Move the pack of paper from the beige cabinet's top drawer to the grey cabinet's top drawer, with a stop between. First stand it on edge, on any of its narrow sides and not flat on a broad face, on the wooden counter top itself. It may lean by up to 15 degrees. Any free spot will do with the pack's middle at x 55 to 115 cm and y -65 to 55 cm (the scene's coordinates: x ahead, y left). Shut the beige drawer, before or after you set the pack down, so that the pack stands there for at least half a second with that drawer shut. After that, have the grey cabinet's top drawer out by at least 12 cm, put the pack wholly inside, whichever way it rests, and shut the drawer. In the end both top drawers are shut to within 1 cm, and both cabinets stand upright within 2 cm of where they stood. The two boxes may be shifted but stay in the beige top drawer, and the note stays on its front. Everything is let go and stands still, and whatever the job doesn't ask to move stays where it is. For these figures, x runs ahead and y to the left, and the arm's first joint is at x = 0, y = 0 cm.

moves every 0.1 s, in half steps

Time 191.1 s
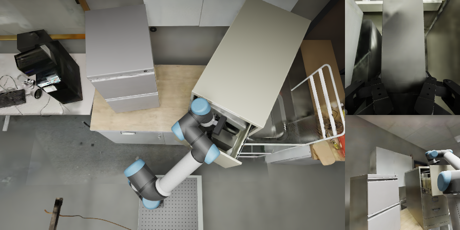C572 R555771309535592482451502413053

R506452509502500494490
R506452509503500492490
R505452508503500492490
R503452507504500490490
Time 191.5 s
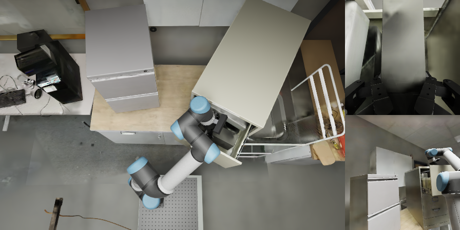C572 R555765310538591483451504413053

R501452503504498490490
R499452502506498490490
R498450499507498488490
R498452499507498488490
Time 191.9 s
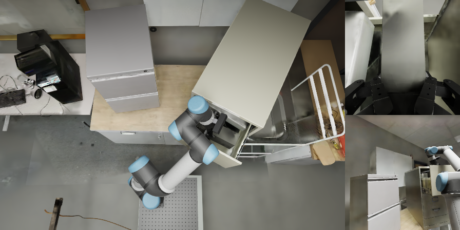C572 R555760309541590486452508413054

R497452498509500489490
R495452497510500488490
R493452496510500488490
R495458497510500488490
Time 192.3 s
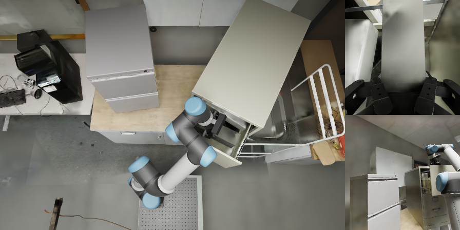C572 R554755309545589489452513413054

R492456495510500488490
R490450494513500487490
R488446490514500485490
R486444489514500485490
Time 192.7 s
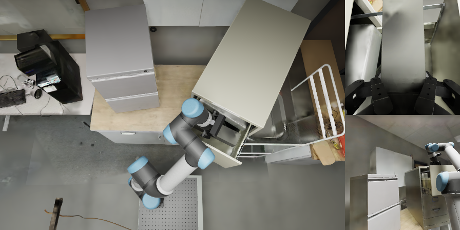C572 R554750308549587492453519414054

R486442489517500485490
R484442488517500485490
R483442489519500486490
R483442489520500487490
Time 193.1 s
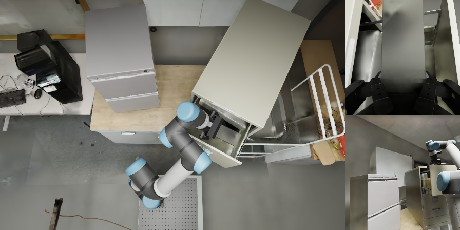C572 R552744307553585498454527415054

R482442491520500487490
R484442492522500488490
R484442492522500488490
R482442491524502489490
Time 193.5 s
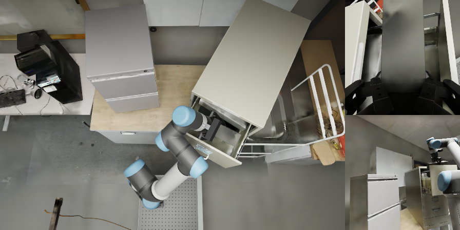C572 R550739307556582504455535418053

R482442491524502489490
R480440490525502487490
R482444491522502488460
R482444491522502488460
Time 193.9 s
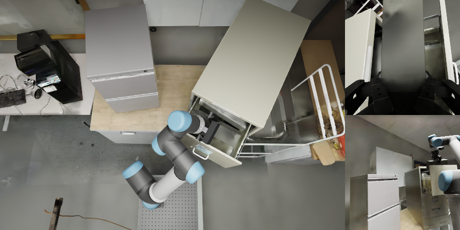C572 R549733306560580511456544421053

R482446491522502488460
R484444492524502489490
R482444491524502489490
R484448492523500491490
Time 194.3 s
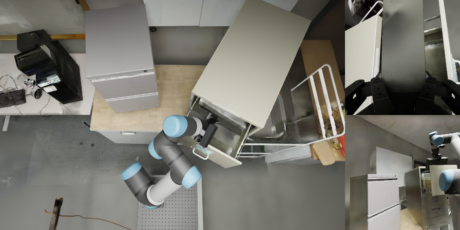C572 R547728305563576517458552426053

R483448494523500491490
R483448494523500491490
R483446494524502489490
R481444493524502489490
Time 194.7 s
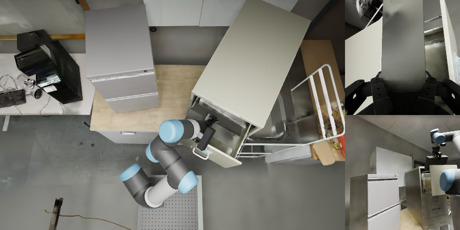C572 R545723305565572524459559431053

R484448492521502489490
R485458493517502492490
R489470495511500493490
R493478496508500495490
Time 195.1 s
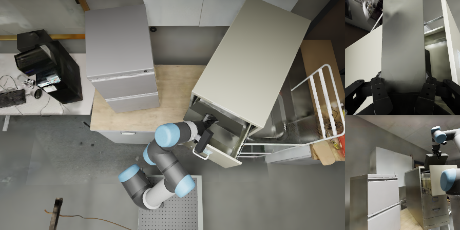C572 R544718304567569528461565435053

R495484497505500496490
R497488498
R497490498
R497490498
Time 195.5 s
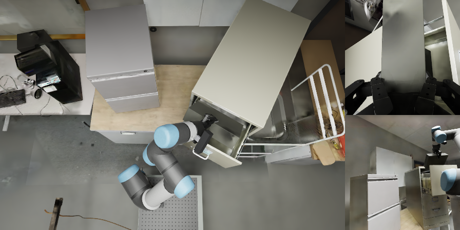C572 R544717304568568529461566436053

R497494498
R498496499
hold
hold
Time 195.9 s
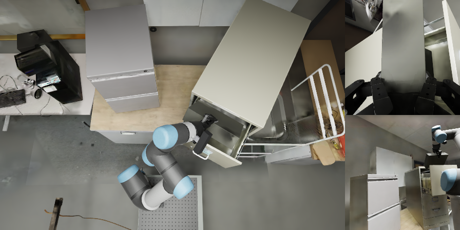C572 R543717304568567529462567436053

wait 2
R491502506499498502490
R461504520497490501490
R417506542494480498490
R366508562489466498490
R317510573486454496490
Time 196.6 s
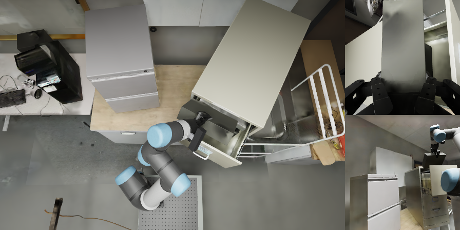C572 R535717308566567533467566432053

R273512575484446495490
R246514565484438492490
R298512543487452494490
R294512526486450491490
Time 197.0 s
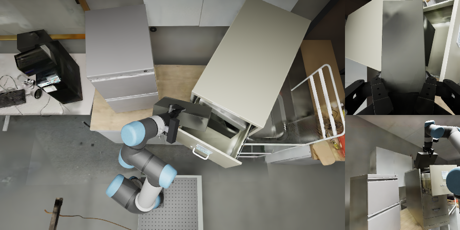C572 R508718316559568543485562423053

R301512512488450490490
R303512501488450490490
R320510493489454491490
R360508490491464492490
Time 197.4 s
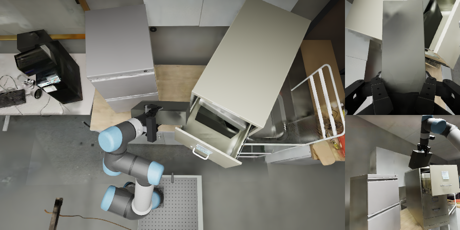C572 R485719317553568551503559419053

R408506489494476494490
R446504492495486497490
R473504495498492499490
R488504497
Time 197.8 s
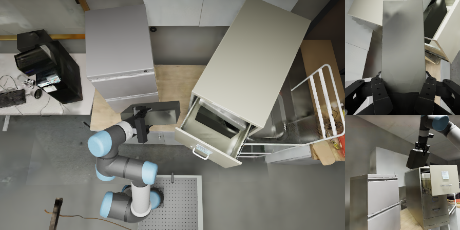C572 R476719316550568554510557419053

R494504498
hold
hold
hold
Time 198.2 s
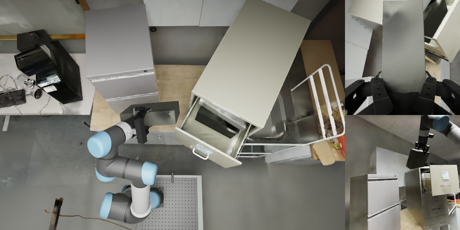C572 R476720316549568554511557419053

hold
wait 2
R503510514497502501490
R510542549492504505490
R518594603485506509490
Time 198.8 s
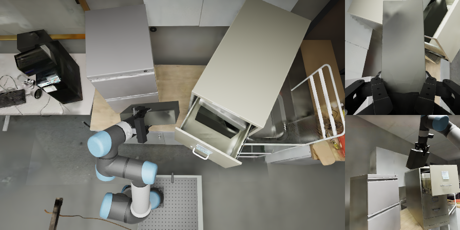C572 R476721318549569554510557418053

R528664666474510515490
R524650650478510512490
R526712687470514517490
R521670643476512511490
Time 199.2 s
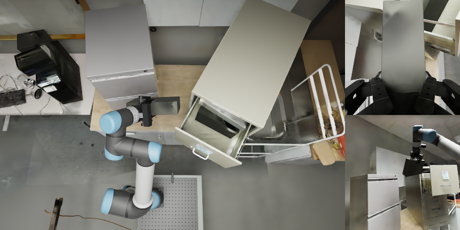C572 R478739335547576545504549413053

R522742672469516516490
R517694631474512512490
R515776656464516515490
R512722619472512511490
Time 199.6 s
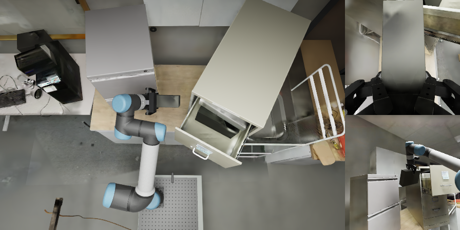C572 R480764353544583534496539408053

R509806631463518514490
R505744598470514510490
R500824597462520512490
R500756568470516510490
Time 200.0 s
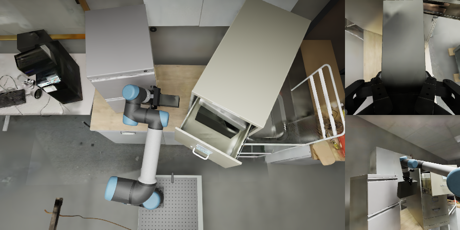C572 R481796366542589520489527404053

R493828557463520510490
R494756536470516507490
R486818519462518507490
R489746507471514505490
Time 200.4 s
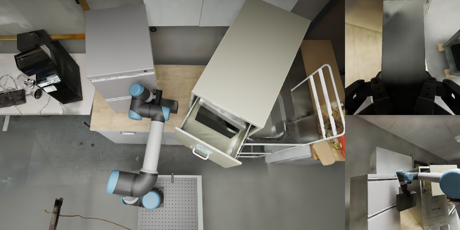C572 R480829371539592505481514403053

R482792487465518504490
R487724483472514503490
R481754462467516503490
R479760444466516502490
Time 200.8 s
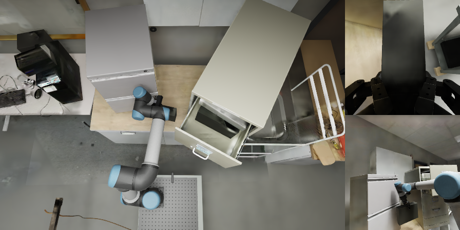C572 R478859370538592492475502403053

R483708449473512502490
R484694443474512500490
R486648451479508499490
R490604463484506499490
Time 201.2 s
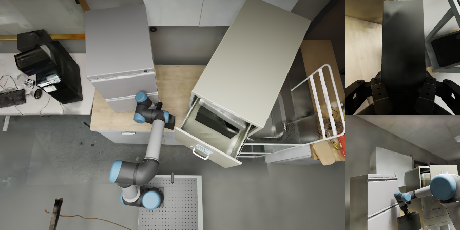C572 R476881364536591481470492405053

R494568475488504500490
R498542485493502500490
R501526491
R502518494
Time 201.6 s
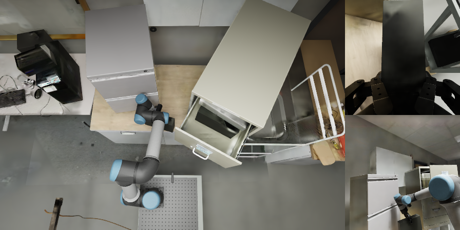C572 R475887362536591479469490405053

R500514496
R500512496
R502508497
R501504498
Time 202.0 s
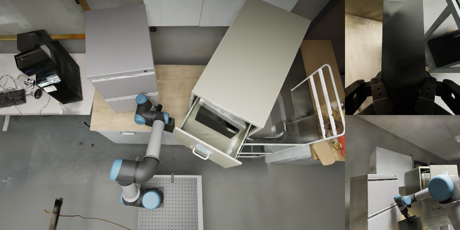C572 R475888361536590477469489406053

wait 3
R502496501
R502496501
R502496501
R501496503
R501496503
hold
R502508504507504500490
R505520508512506500490
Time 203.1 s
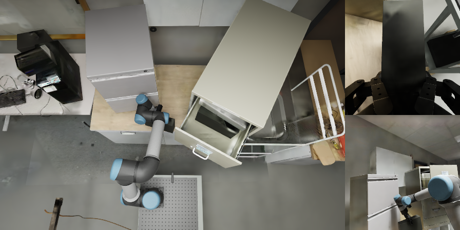C572 R476889361536590477469489406053

R508532510516508501490
R510540511521510501490
R510542511521512501490
R507534507518510502490
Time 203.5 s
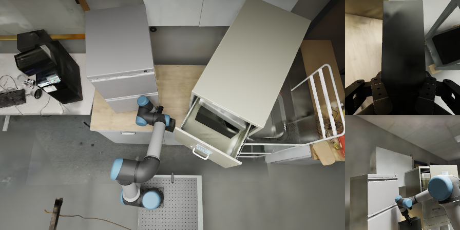C572 R477893363535592483465496406053

R505530503512506500490
R502528501507504500490
R501524498
R499522497
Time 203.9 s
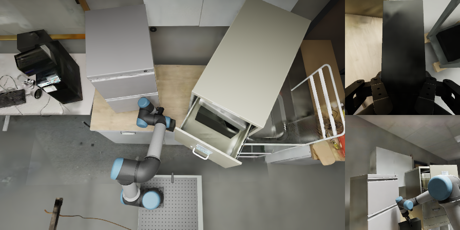C572 R477896364535593486463500407053

R499520497
R499518497
R498516496499500502532
R498514496499500502532
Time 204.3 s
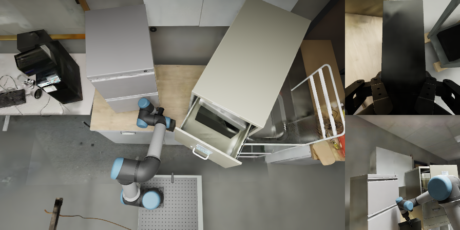C572 R478897364535593487463501407053

R498512496499500502532
R498512496499500502532
R498510496499500502531
R499510494497500501517
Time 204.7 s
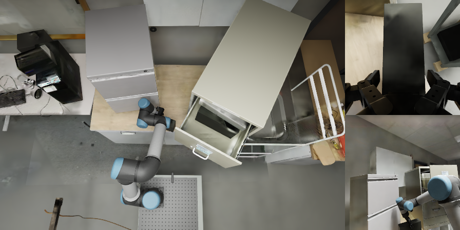C572 R478897364535593487463501407083

R499510494
R499508494
R499506497
R499504497
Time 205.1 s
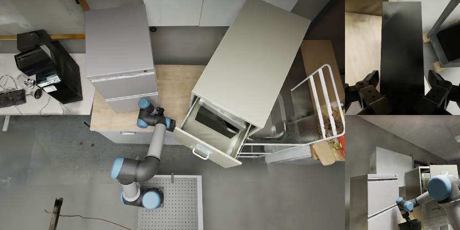C572 R477898363535593486463500407085

hold
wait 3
R495486504
R492476505
R487464506
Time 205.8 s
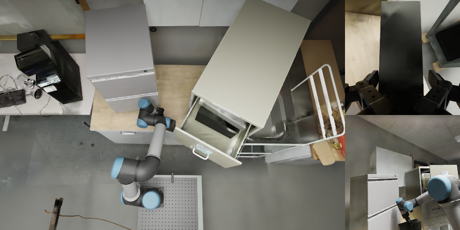C572 R477898363535593485463499407085

R485456509
R485456509
R485450509506500499500
R486448508508498498500
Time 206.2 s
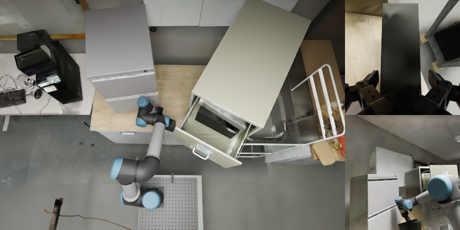C572 R475895363535592484463498407085

R490452505510498499500
R492458505513496499500
R495466504510498499500
R498474503508498498500
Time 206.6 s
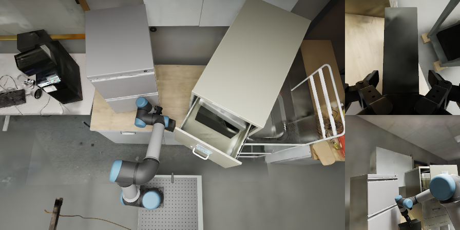C572 R475892364535593487464501407085

R499480502506498499500
R499484502
R499486502
R499488502
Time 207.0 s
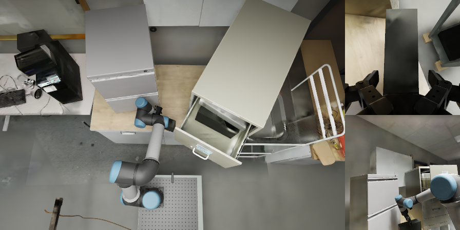C572 R475890364536593489464503407085

R499490502
R499494502
hold
hold
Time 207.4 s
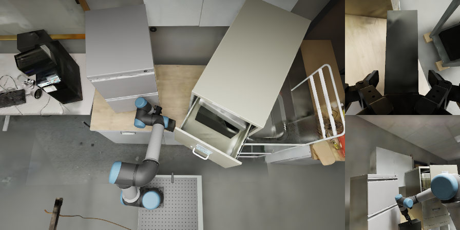C572 R474889364536593490464504407085

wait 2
R501494498503500499500
R505468492511496497500
R509430482521492492500
R515386465536486487500
R521342445549482479500
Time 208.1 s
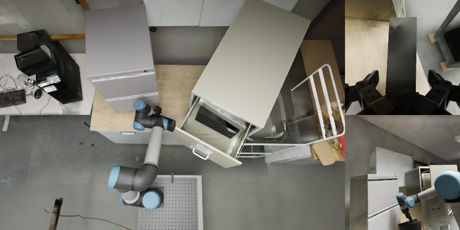C572 R475882362538592498468512406085

R525306419562480473500
R528280392571478467500
R527268363577478461500
R520322385560484469500
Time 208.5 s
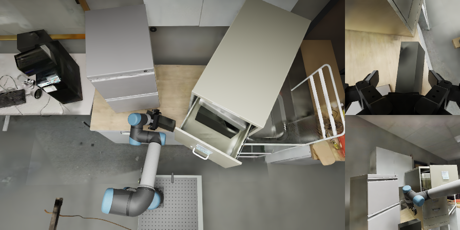C572 R478857351548583527479541411085

R517326364561486467500
R515338349560488465500
R514340327564490462500
R512352316563494460500
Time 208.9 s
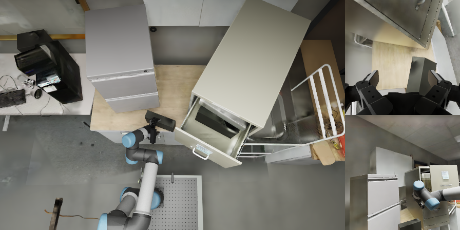C572 R479836334557566550492564424085

R510374319560496462500
R507402339549500467500
R505434376537500476500
R503460417524500484500
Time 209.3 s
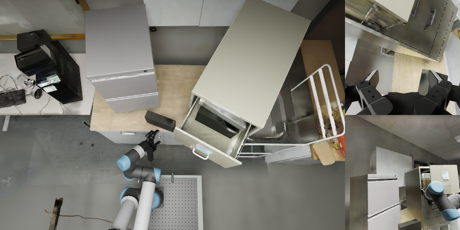C572 R480822315564545562503580440085

R502480452513500491500
R502492475508500495500
R502498489
R503502495
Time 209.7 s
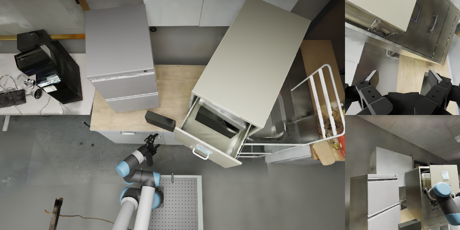C572 R480820311565540565505582443085

R502504497
R503504499
hold
hold
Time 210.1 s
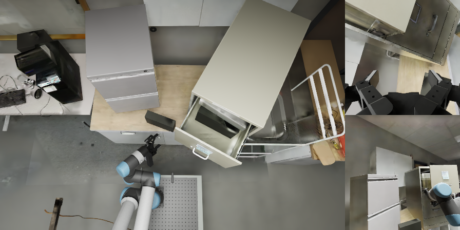C572 R480820310565540565505583444085

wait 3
R517484496506506499500
R557442481523518498500
R607388454543536492500
R646338422562550485500
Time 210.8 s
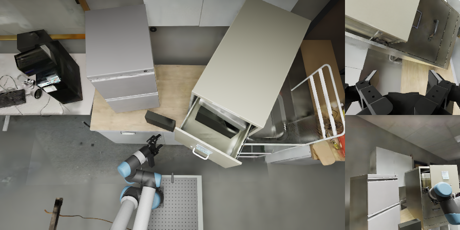C572 R486815308570534563503586450085

R658316396570556478500
R621350409558546480500
R593378417547538482500
R555420443529524488500
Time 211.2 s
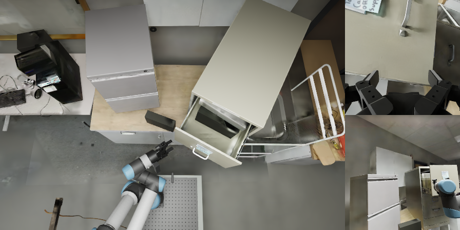C572 R502797298583514553502596472085

R531450463519514493500
R516470479510508495500
R506480487507504497500
R502486494
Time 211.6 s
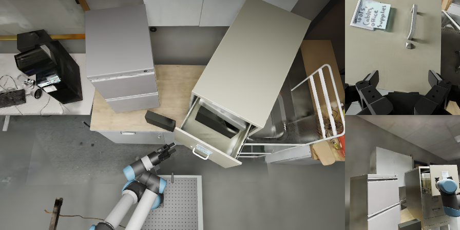C572 R505794295586510550503597477085

R500490496
R499492497
R499494497
hold
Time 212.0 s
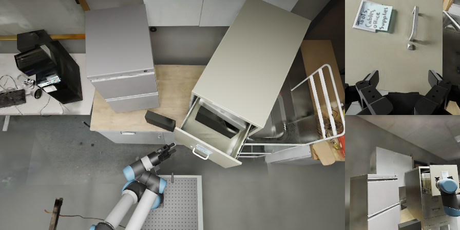C572 R505792294586509550503597478085

hold
hold
hold
hold
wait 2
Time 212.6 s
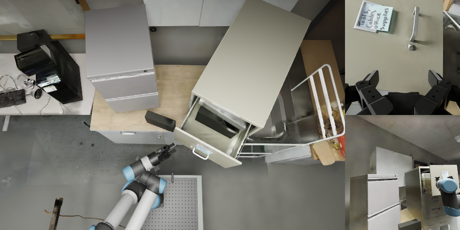C572 R505792294586508550503597478085

R506502513503488499460
R511500524507478500460
R515500533510466499460
R518500540513460499490
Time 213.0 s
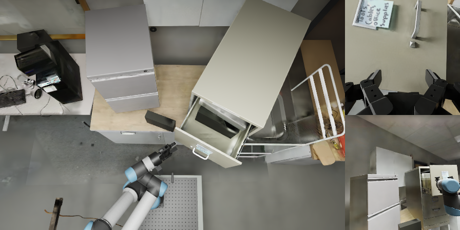C572 R507792297582507556505598481069

R516502538511468497460
R515502536507478497460
R515504533503486499460
R514504530501494498460
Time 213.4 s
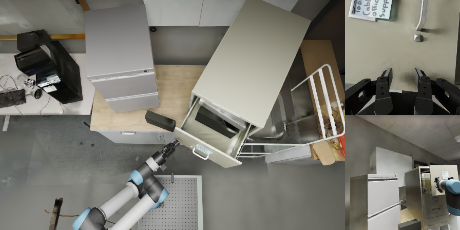C572 R508791301576504565508599485033

R519506533500496500461
R523506538500498500472
R525504542499500502486
R528508546499500502494
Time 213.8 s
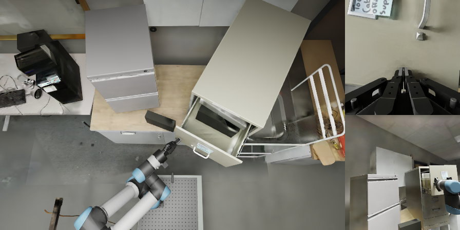C572 R510791304575503566509599486002

R528510549
R530510550
R530510550
R526510545
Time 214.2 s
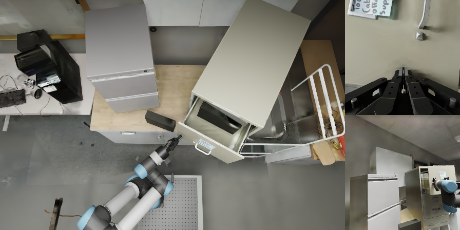C572 R513791309575503566509599486001

R526510545
R526510545
R528510546
R528510549
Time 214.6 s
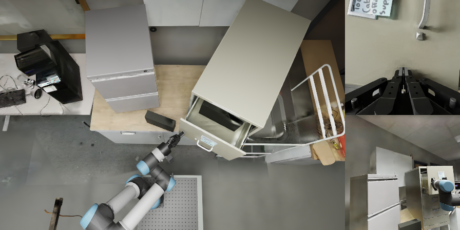C572 R516791314575503566509599486001

R528510549
R530510550
R530510550
R526510545
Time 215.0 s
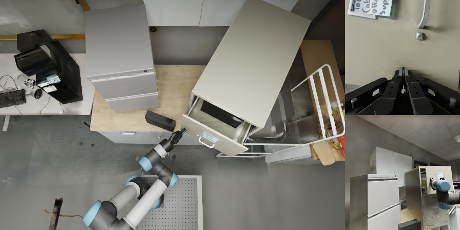C572 R519791319575503566508599486001

R526510545
R526510545
R528510546
R529510547
